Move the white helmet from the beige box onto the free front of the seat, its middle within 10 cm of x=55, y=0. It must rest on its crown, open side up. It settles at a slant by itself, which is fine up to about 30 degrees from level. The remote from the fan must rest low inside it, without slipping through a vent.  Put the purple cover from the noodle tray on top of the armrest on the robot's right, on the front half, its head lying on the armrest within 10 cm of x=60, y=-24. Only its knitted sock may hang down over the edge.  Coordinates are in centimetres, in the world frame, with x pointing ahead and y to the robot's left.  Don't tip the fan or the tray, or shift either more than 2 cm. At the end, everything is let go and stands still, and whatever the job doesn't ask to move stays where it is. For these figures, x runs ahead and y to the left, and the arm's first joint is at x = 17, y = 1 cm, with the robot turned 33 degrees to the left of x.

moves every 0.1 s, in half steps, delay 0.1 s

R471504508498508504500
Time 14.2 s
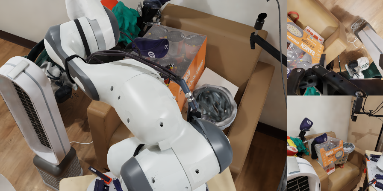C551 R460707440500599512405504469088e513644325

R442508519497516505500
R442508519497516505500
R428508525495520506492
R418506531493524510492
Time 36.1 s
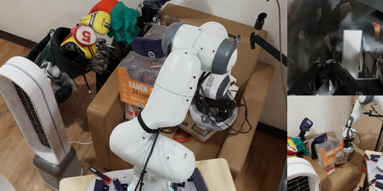C551 R580823479506600495401506515047e538666427

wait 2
R497498496
R497498496
R497498496
R497498496
R497498496
R497498496
hold
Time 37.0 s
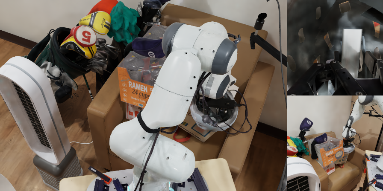C551 R580823479506600495401506515047e538667427

hold
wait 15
R498474499503496499500
R497448501503492499500
R495410502503486499500
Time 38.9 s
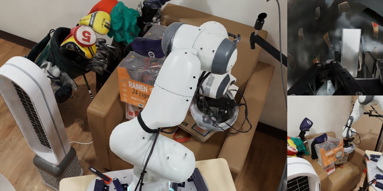C551 R580822479506600495401506514047e537665426

R490380502504482502500
R477366493504472502500
R466362483506466501500
R448396461506460501500
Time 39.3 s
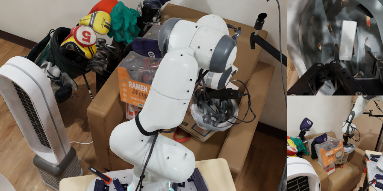C551 R579807482506600498400506505047e534656419

R433430445508456502500
R427462436506454501500
R431482440508456502500
R448490452509462500500
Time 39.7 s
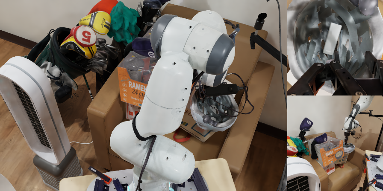C551 R569796476503600501401503485047e529646409

R460492463510468498500
R471490473508474497500
R477490480508476497500
R481490484508480497500
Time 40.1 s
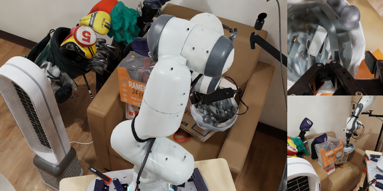C551 R562795470501600503405502470047e527642404

R486490489508484497500
R493490492508488497500
R495492496508488497500
R495492496507488499500
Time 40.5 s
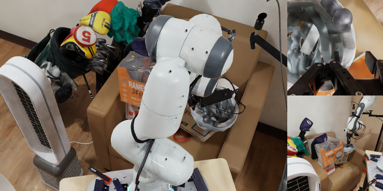C551 R558795468501600504407502463047e525641402

R493492497507488499500
R493492497507490499500
R497492501508494497500
R501492503508496497500
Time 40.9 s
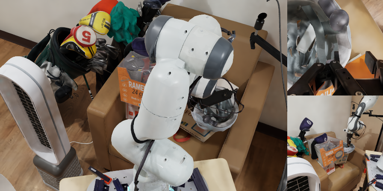C551 R557795466500600505409502459047e525640401

R505494504508498497500
R505494507505498498500
R507494508505498498500
R507494508505500498500
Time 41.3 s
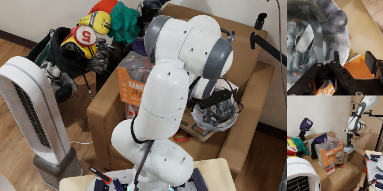C551 R556794466500600505409502458047e525640400

R505496507
R505498504
hold
hold
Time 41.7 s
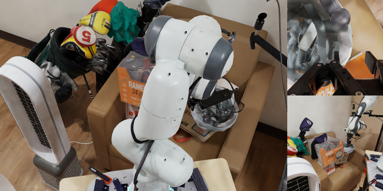C551 R557794467501600507409504458047e525640400

hold
hold
R506520501501500507500
R513540502502500514500
R514560503503500517500
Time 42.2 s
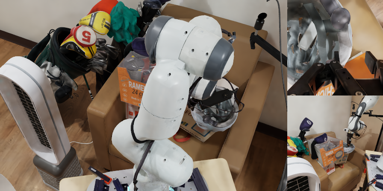C551 R557794466500600508409503458047e526640400

R514574507502502514500
R511568514502502510500
R505566522501500507500
R501558525
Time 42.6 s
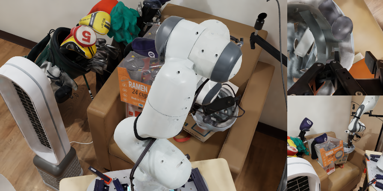C551 R559800464495599509409499458047e532643402

R499550524
R501544521
R502540519
R502538519
